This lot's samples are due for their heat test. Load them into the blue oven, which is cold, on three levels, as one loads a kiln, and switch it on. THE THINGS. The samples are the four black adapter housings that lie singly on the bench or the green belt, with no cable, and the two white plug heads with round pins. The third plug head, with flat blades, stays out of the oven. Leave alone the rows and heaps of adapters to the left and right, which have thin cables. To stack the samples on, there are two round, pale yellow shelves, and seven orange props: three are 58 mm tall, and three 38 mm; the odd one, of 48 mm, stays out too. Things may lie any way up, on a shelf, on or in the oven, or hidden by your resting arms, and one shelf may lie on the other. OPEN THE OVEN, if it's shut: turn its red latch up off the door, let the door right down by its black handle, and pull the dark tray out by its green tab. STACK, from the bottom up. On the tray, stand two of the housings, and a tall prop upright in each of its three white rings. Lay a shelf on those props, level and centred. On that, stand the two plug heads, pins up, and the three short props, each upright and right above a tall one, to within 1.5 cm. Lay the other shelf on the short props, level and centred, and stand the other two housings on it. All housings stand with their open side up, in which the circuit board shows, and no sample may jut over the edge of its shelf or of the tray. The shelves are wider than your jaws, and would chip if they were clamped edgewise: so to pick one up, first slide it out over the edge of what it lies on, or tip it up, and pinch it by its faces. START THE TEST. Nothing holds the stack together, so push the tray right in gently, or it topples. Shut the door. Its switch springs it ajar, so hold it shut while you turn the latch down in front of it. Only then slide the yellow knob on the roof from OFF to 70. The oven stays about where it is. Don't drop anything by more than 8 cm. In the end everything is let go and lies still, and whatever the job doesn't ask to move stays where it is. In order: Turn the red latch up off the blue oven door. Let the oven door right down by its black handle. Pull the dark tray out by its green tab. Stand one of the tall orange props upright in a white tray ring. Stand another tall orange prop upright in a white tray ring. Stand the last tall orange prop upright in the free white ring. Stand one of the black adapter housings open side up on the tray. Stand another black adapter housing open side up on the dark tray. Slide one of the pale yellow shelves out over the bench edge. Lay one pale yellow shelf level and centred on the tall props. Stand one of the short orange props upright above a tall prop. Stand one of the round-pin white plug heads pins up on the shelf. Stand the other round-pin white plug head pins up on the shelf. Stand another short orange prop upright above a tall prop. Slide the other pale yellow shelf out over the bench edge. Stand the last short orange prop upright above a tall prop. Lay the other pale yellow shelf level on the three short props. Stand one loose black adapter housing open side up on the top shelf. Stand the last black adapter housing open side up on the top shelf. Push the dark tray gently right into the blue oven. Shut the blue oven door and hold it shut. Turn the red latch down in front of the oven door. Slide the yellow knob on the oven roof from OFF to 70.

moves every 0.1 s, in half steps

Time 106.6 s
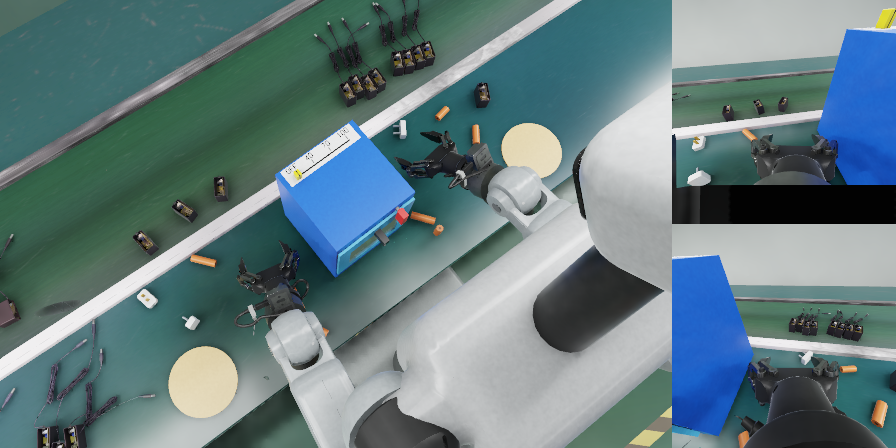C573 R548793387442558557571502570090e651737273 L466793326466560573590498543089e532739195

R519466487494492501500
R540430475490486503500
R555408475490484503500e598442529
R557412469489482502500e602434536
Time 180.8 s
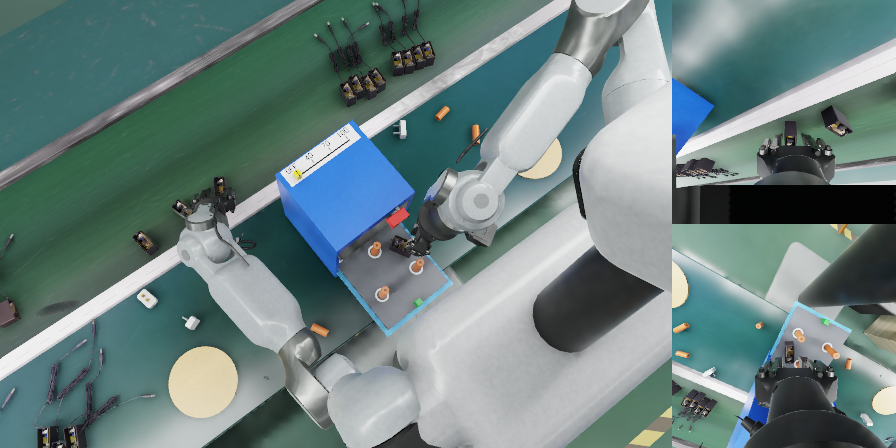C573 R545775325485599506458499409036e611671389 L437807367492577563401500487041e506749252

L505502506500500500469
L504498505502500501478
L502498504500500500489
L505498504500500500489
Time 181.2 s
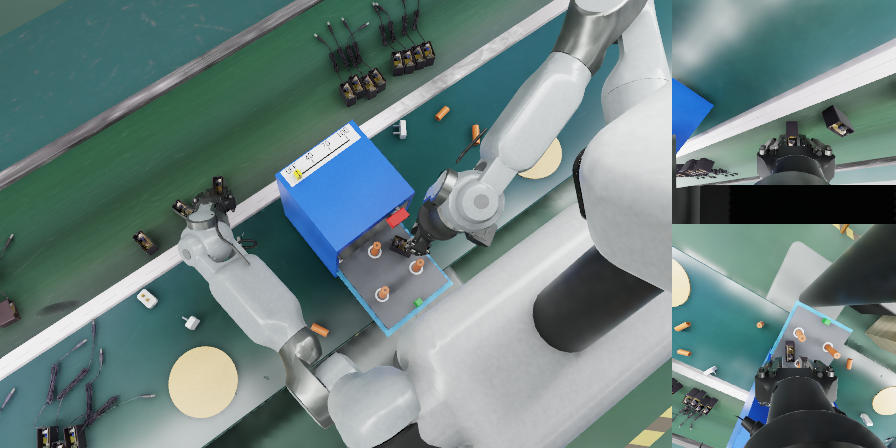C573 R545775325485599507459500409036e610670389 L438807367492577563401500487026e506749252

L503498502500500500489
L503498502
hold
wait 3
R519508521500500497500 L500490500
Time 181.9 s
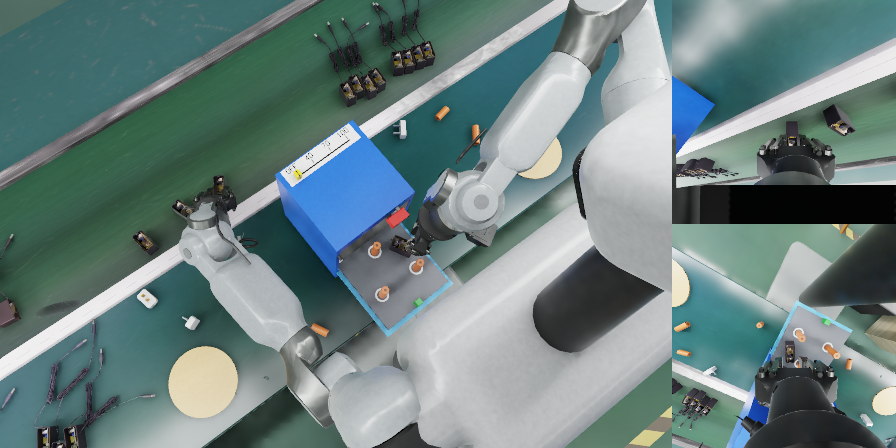C573 R545775325485599506459499409036e611669389 L438807367492577563401500487026e507749252

R537516544499498494500 L500478500
R549520562499500492500 L499470502
R529514545499502494500 L497480500
R529514545501504496500 L499474494502502501490
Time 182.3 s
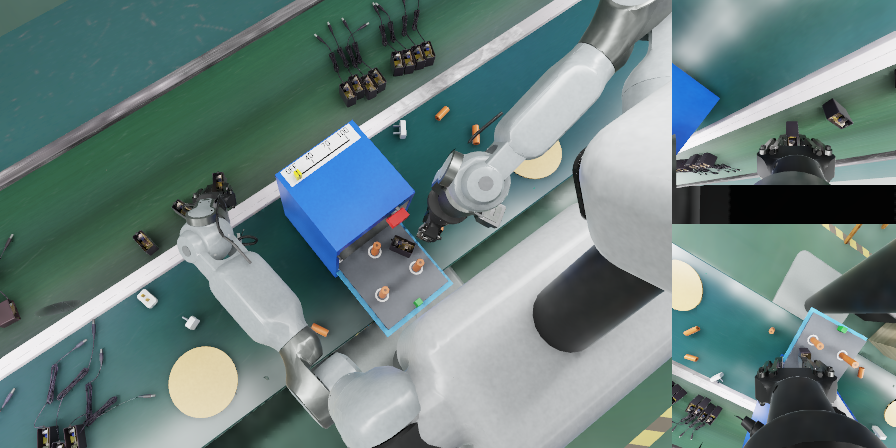C573 R552778333489599504461500408036e623666388 L439803368493577564401501487026e507749252

R538518550499500494500 L505460489
R549522562499500492500 L505450486500504503490
R529512545 L503466492
R529512545501504496500 L516490474500506503490
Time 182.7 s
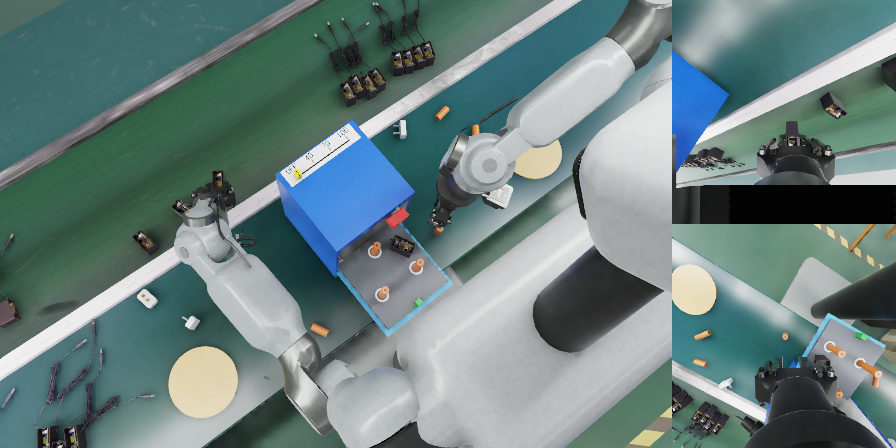C573 R559781341493600503462500407036e633664386 L441795365494576564401500490026e506750248

R540518551497500493500 L537506455500512500490
R549522565499500492500 L544510443502514501490
R529514545 L523502468502508501490
R531514542501502496508 L526500467499508502490
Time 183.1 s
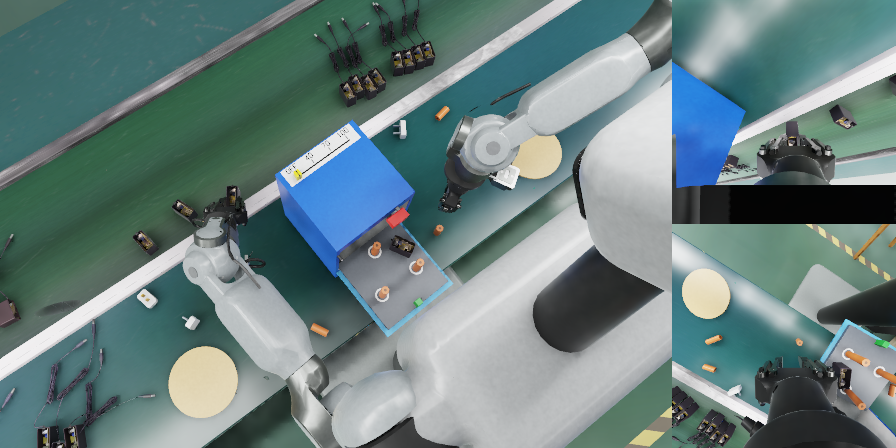C573 R566785350497600501464500407037e642663383 L448797357499576564400500497026e510751239

R539518548497500493508e527478487 L533496457500512503490
R549522562499502492506e527472487 L544504446500514503490e530502448
R531510547 L526502467502508501490e523502472
R532512545501502496505 L525496469502508501490
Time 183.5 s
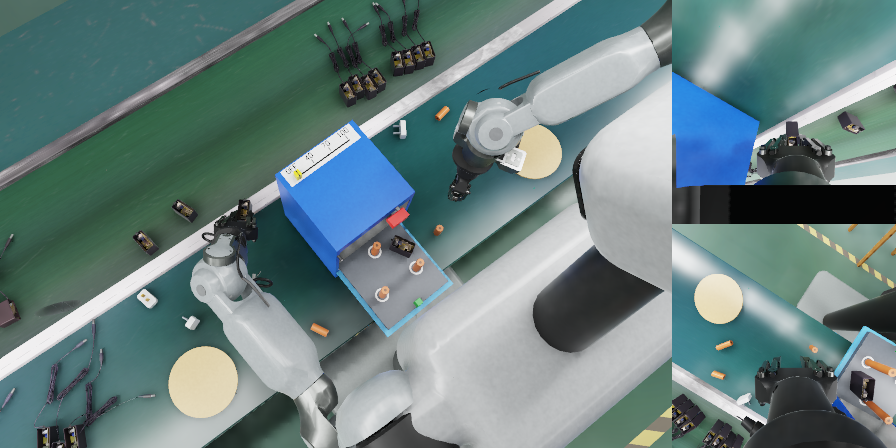C573 R573788358501600500464500407045e646660381 L456798349503576565400499505026e513751230

R540516551497498493505e513480492 L538494461500512503490
R550522563499500492500e509474494 L546498447499514502490
R532512545502500494500 L528496468500508500490
R531512542500500493500 L525496469499508502490
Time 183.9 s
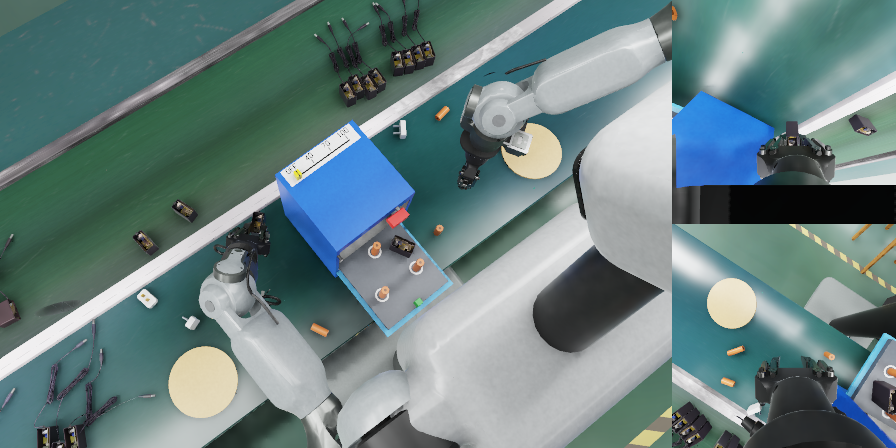C573 R581791366505600498465500406048e647656380 L464797341508577564401499513026e516750222

R541516549497498493500 L535492459499512502490
R551520566500498493500 L546494447499516502490
R534512545502500494500e471464506 L525494469499510502490
R533512543500500493500e469470509 L525494469499508502490e514492473
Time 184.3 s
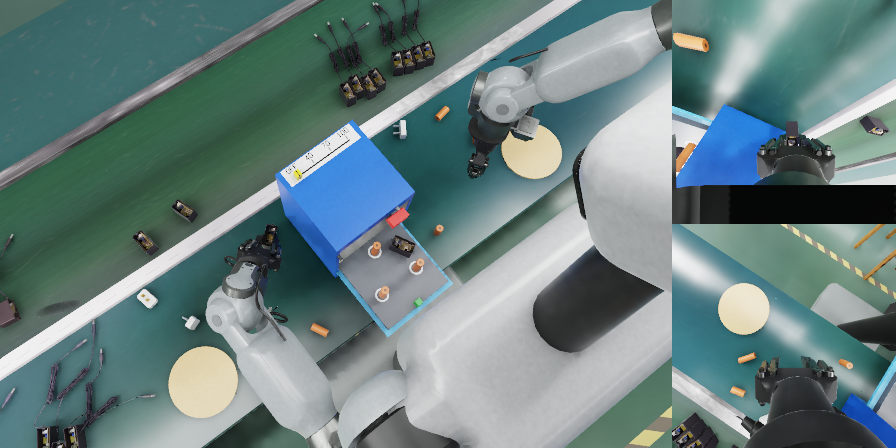C573 R588795374509600496466499406048e645651381 L471796334513577562402499522026e518748214

R539514552499496492500 L538490461499512502490e517488463
R551520566500498490500 L547492448499514502490
R532514541500500493500e470478508 L525494469499510502490
R534514539500500493500e456474510 L525492469499510502490
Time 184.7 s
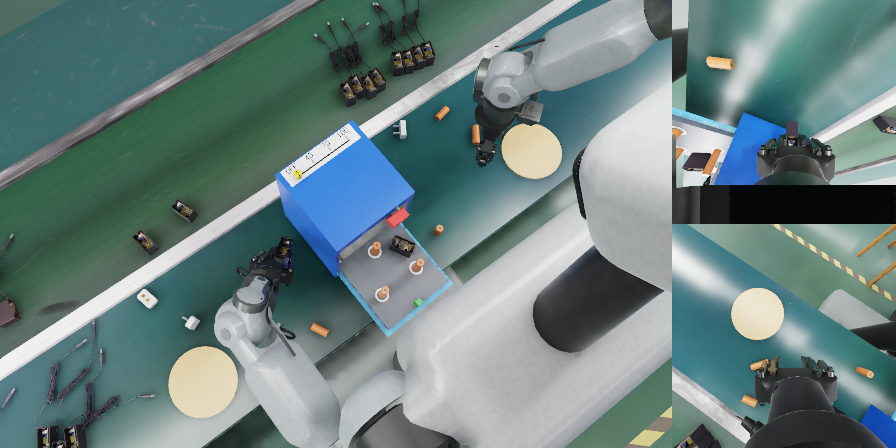C573 R595798382513599494467499406048e640648382 L479795326517578560404498529026e521745207

R543514550499496492500 L538488461498512503490
R551518569501498491500 L549490449496516502490
R533512543502500494500e456482510 L528492471499510502490
R536516536500498493500e440480511 L527490470499510502490
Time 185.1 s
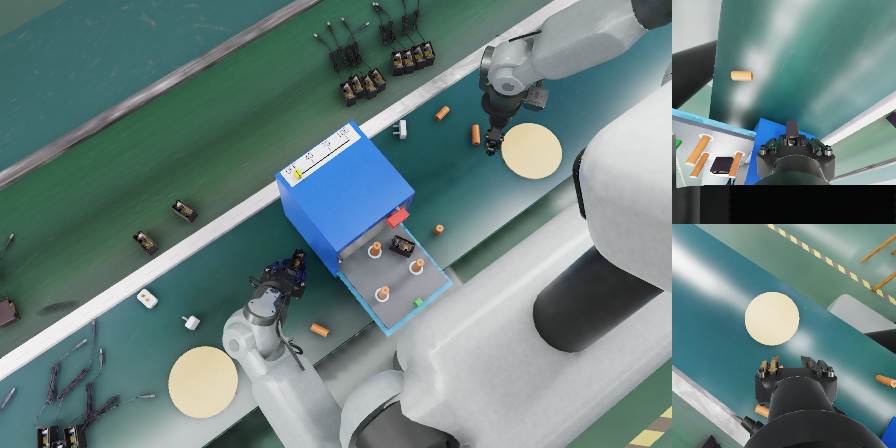C573 R602801391517598494468499405048e633645384 L487794319521579557407498537026e522742200

R547516548497496490500 L538486461497514500490
R553518567500496490500 L546486449497516500490
R535514540500498493500e447496509 L525490472499510502490
R515508513e441486507 L529488469497510500490
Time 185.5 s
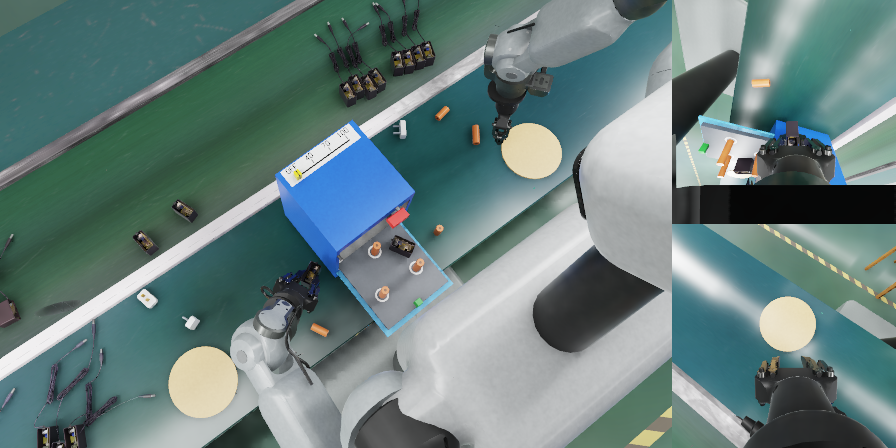C573 R608804399521598493469499405048e625644385 L495791311526580554411499545026e524738193

R508500506 L541482460497512500490
R505500506 L549482452497514500490
R502500504e473492500 L554474470500516500490e494472461
Re467490501 L559466486501516498490e487478471
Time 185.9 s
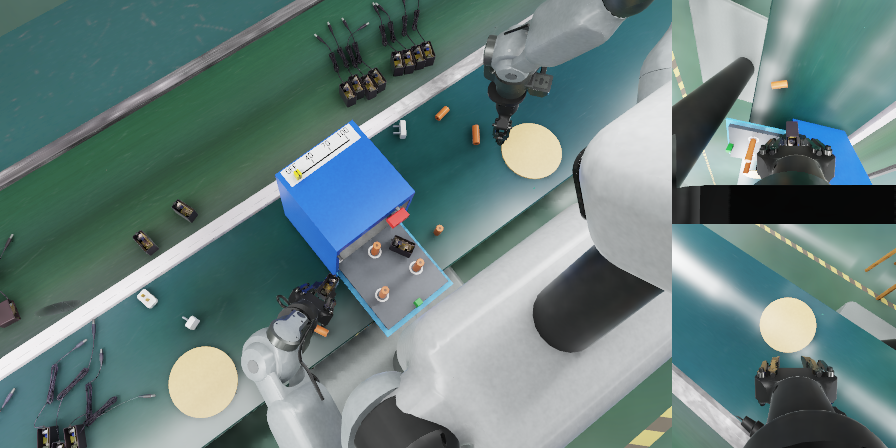C573 R609804399522597493470500405048e619643386 L505787304532581550416500554026e524733186

R505498504 L559468493501514498490
L557470509502510497490
L554472521505508496490
L547472527505508496490
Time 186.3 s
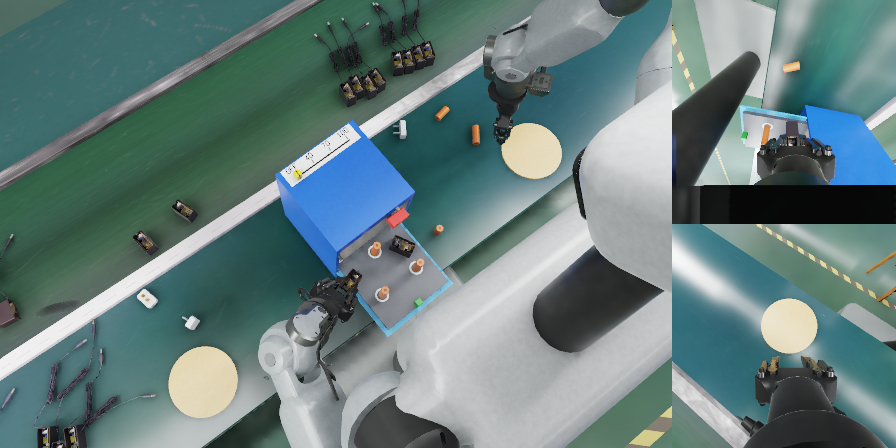C573 R609804399522597493470500405048e617642386 L516782306537579549420501560026e524732185

Re478494499 L535478520504506498490e482502504
Re478494499 L524496518e484500501
L519512511
L516518509501502498490
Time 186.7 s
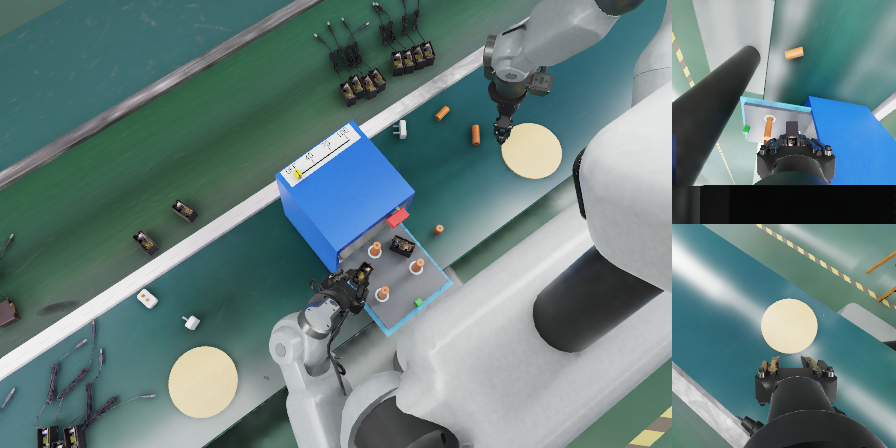C573 R609804399522597493470500405048e615641386 L521781310539578550421500561026e522733186

L513516507
L508514506
L510512507
L510512507501502498490
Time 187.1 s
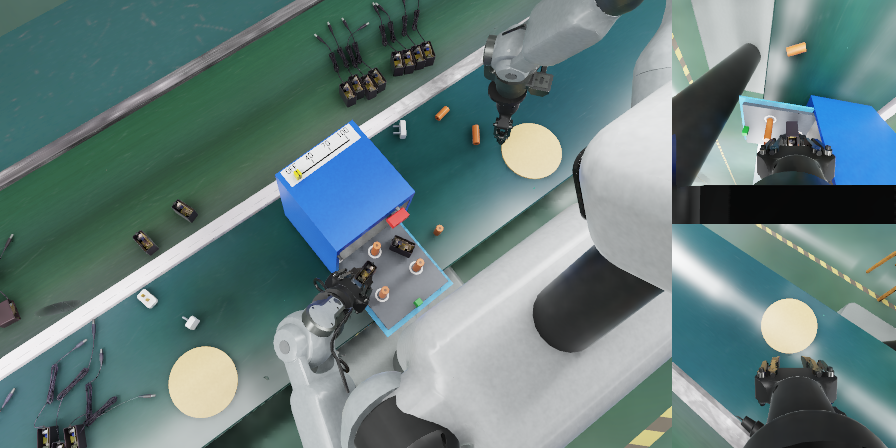C573 R609804399522597493470500405048e615641386 L524783311539577550421500562026e523733186

L510512507
L504510505
L503504502
hold
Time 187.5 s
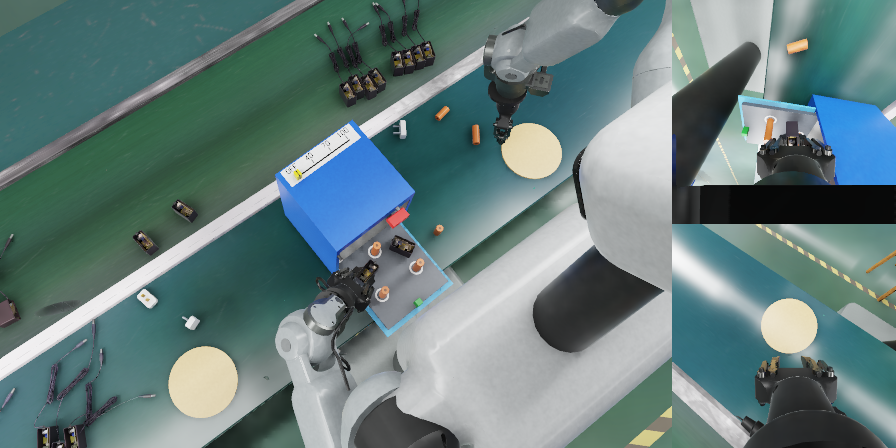C573 R609804399522597493470500405048e615641386 L525785311540577550422501562026e524734187

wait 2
L499508502
L499514502
L500516500
L500514500
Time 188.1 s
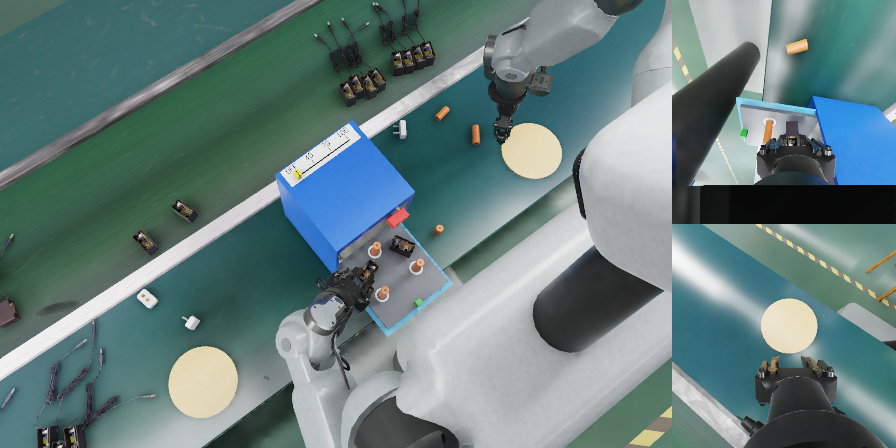C573 R609804399522597493470500405048e615641386 L524787312540577550422500562026e524734187

L500512500
L500508500500502500514
L500504500500502500510
L500502500500500500507
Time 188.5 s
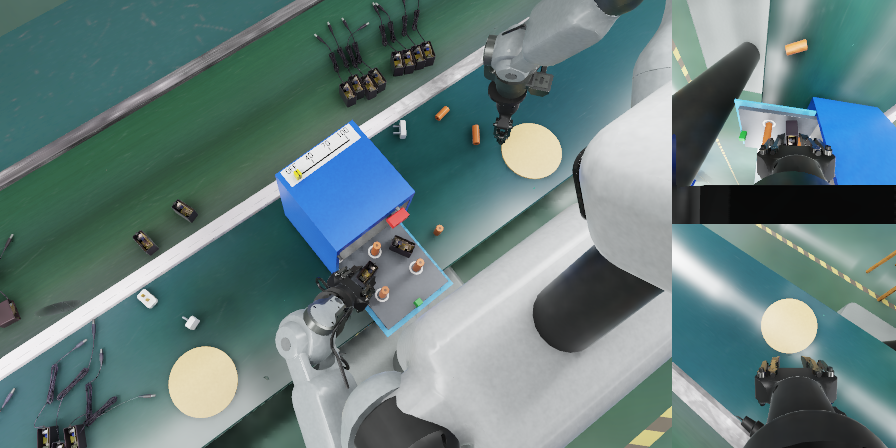C573 R609804399522597493470500405048e614642386 L524788312540577550422500563035e524734187

hold
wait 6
R498514499 L495484494
R497530500 L489466487
R501530498 L483458486
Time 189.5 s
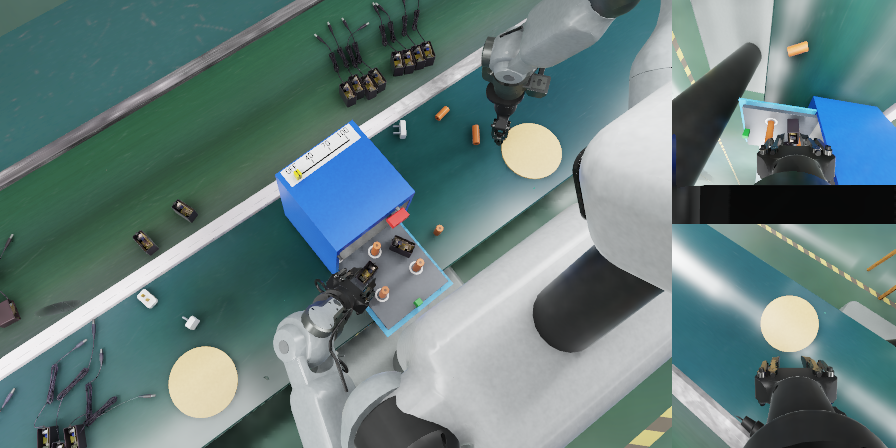C573 R608806400522597493470500405048e614643386 L524786310541577549422501563035e523733186

R502522497 L485464489
R501514498 L489470492
R501510498 L490476493
R501508498 L489480495
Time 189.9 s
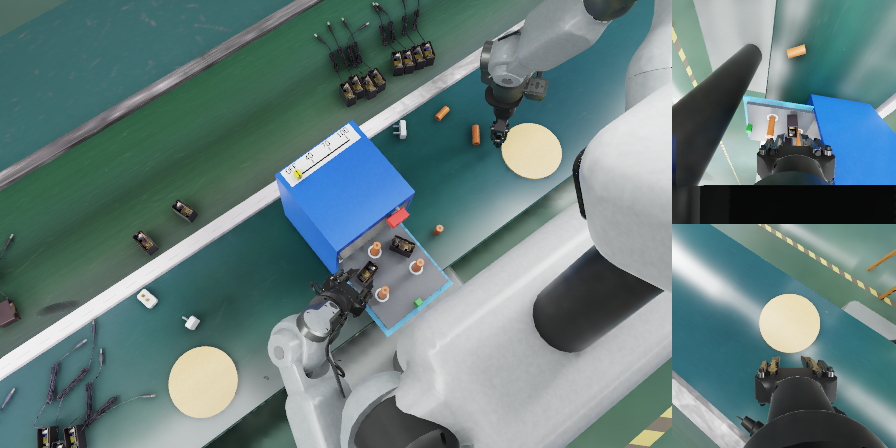C573 R609809400522597493470500405048e613646387 L522779308541577550422501563035e522732185

R501508498 L491484496
R501512498 L494490498
R501516498 L496494499
R501512498 L497498498
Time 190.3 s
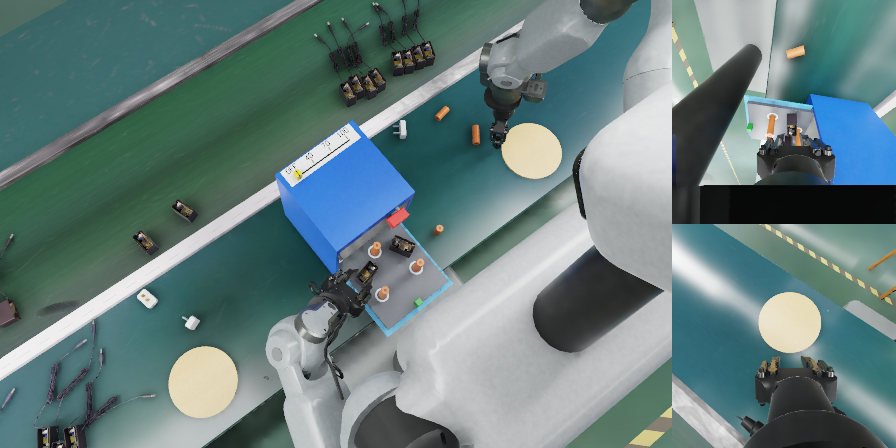C573 R609811400522597493470500405048e612647387 L522778308541577550422501563035e522732184

R501508498
R500508500
R500508497 L497496500
R500508497
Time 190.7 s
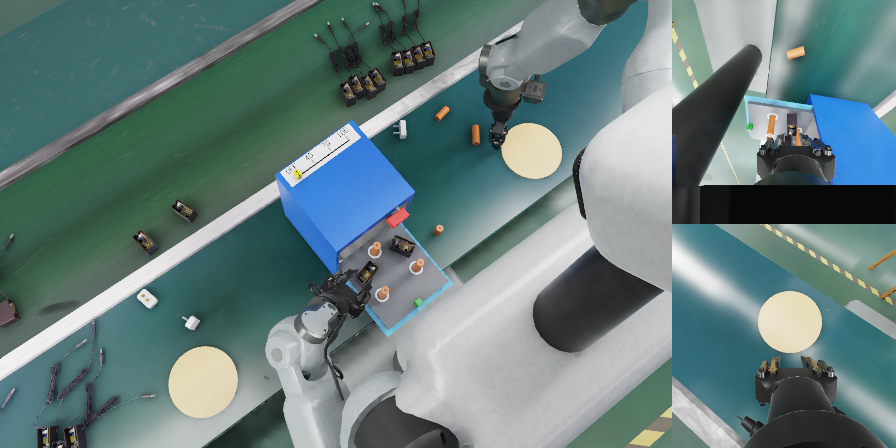C573 R609812400522597493470500405048e612649388 L522778308540577550422500563035e522732184

R501506498
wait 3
R503500500
R504498498
R514500495
R523500492
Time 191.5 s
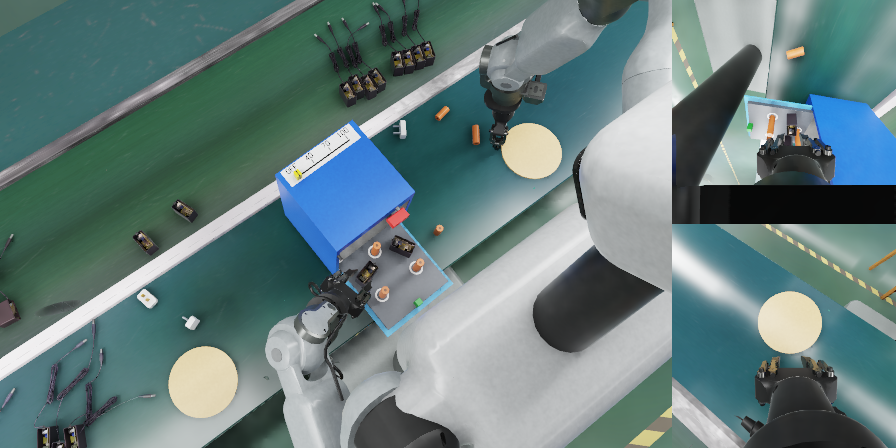C573 R610812399522597493470500405048e613648387 L521778308540577550422500563035e522732184

R542500486
R553500481
R564500477
R568502475
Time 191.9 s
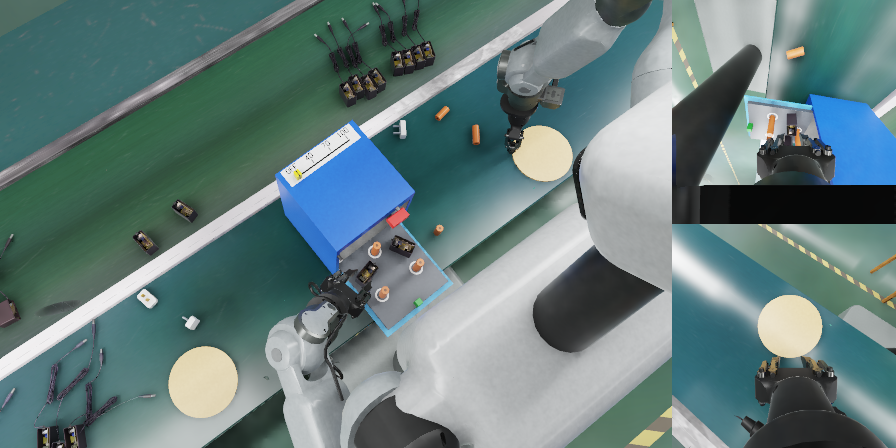C573 R619812396522597494471500404048e619647387 L521778308540577550422500563035e522732184

R564500477e567500492
R554500480e570504489
R540502482
R521502488
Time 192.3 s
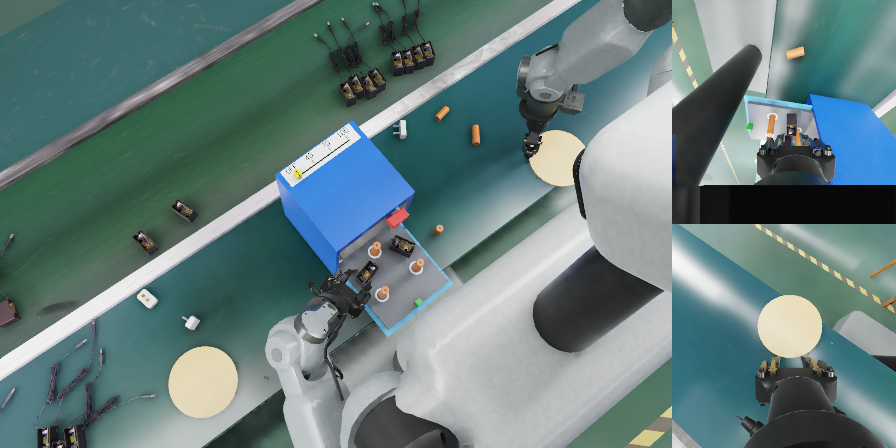C573 R628812394522597493470500405048e629647385 L521778308540577550422500563035e522732184

R520500490
R520500492e541504490
R524500490e547506489
R517502490
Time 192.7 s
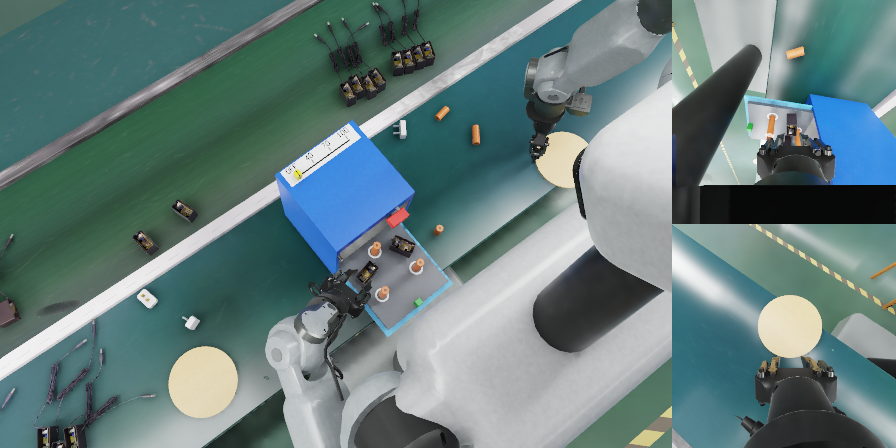C573 R632812393522597493470500404049e634648384 L521778308540577550422500563035e522732184

R515502489
R519502491
R519500491e529504491
R513500492e531504491
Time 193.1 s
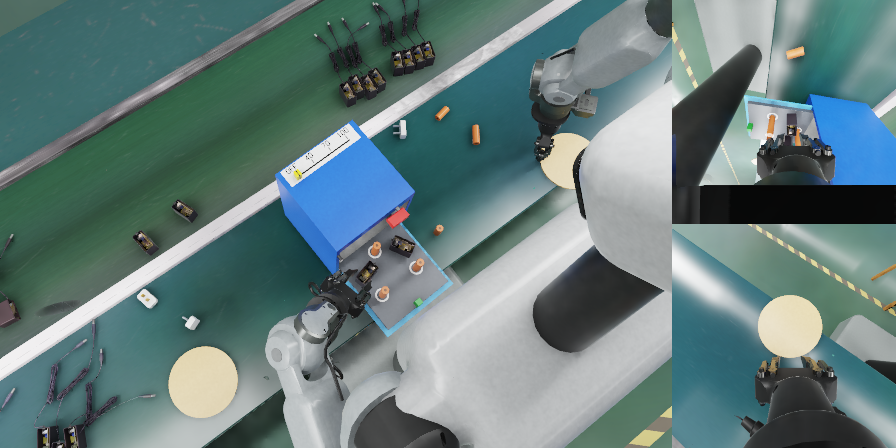C573 R635812392522597494471500404049e637648383 L521778308540577550422500563035e522732184

R505502494
R502502494
R502500497
R502500497
hold
R501500496
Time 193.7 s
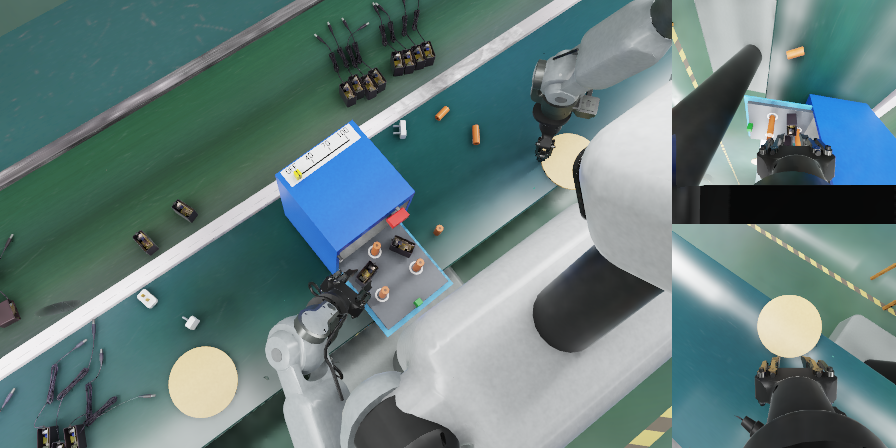C573 R635812391522597493470500405049e639648382 L521778308540577550422500563035e521732184

hold
hold
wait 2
R492476504499504504500 L490508493499512509500
R484454508496506509500 L482516484497524518500
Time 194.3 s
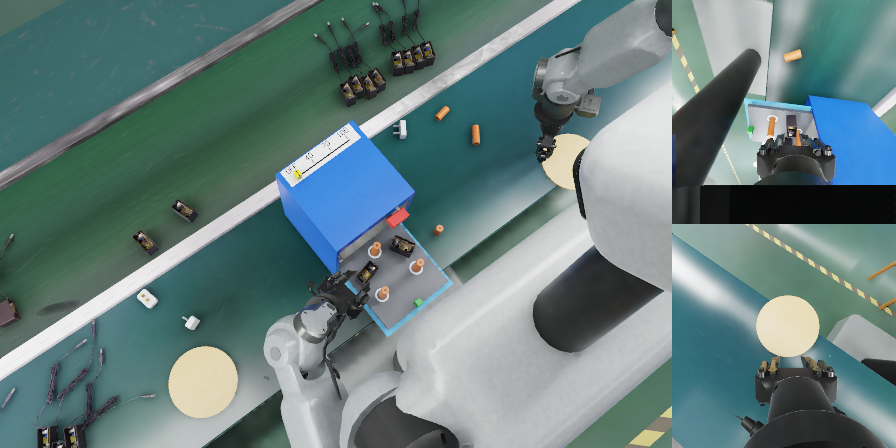C573 R634809391520598491469498405049e641647381 L520778307540579547426498567035e518731184

R477458518492510521500 L477518481496530519500
R476472522489514529500 L480520480496530516500e410484502
R486484527488518531500e579516466 L477520481497530518500e406478501
R489488526488518531500e583532464 L479522478496532516500
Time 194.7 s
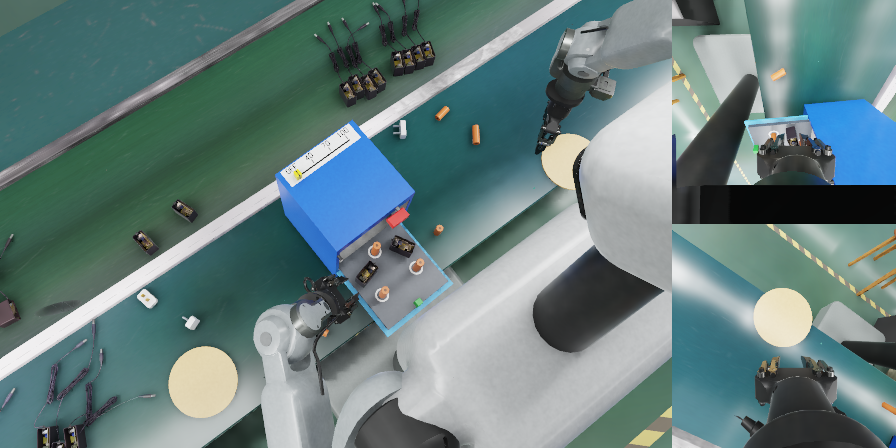C573 R630804393500598481463482409049e651645376 L516782302538585536443491581035e501728185

R484494523488520533500 L481520479495532514500
R486494522487520532500 L477520481495532514500
R494498518486520529500 L477520481496532512500e415470515
R499504514486520527500e536556484 L477520481496532512500e412462516
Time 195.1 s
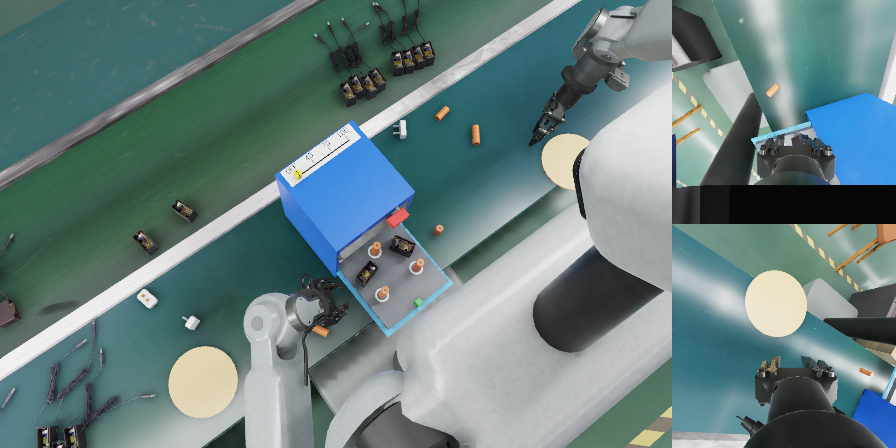C573 R625802396474593472458463417049e659652373 L511785298537589525464489593035e487724188

R503506507485522528500e527558490 L475522477493534513500
R503508507485522528500 L479522478495534511500
R514510501484522526500 L477522481496534509500e441474524
R513508499485522524500 L478522479494534508500e436468528
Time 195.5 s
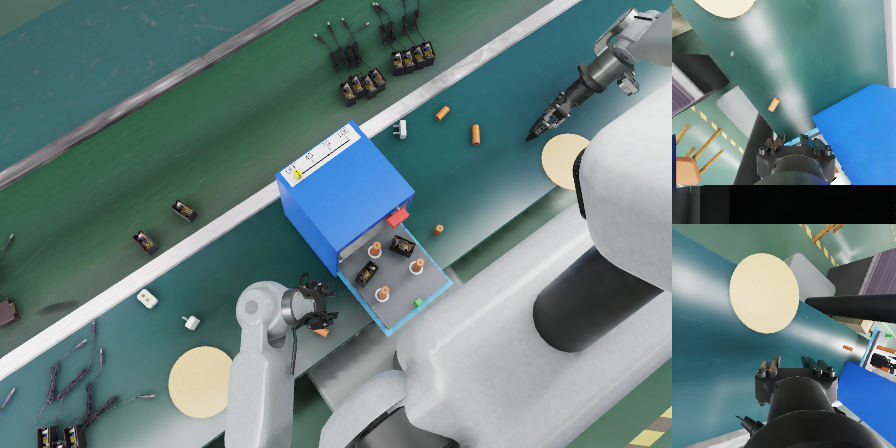C573 R623801398450581469455445429049e661663373 L507789294535593513489490599035e475720193

R515508496485522521493 L474520479494534508500
R515508493485522521493 L479520478494534505500
R515510493486522522492 L478520479495532504500e456480530
R517512490488524521495 L475520480495532504500e452474532
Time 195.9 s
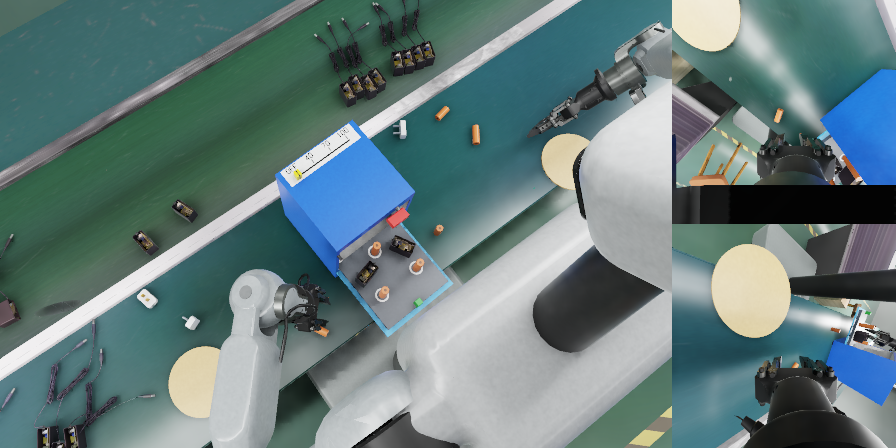C573 R624800399430566473456430443041e659674374 L503792290533594502513494599035e466716199

R518512486489526519494 L472522477492534504500
R516508484490528520500 L478520479492534501500
R516506484493528520494 L478520482493534500500e468488534
R516508482494528518500 L478520482494534498500e458472538
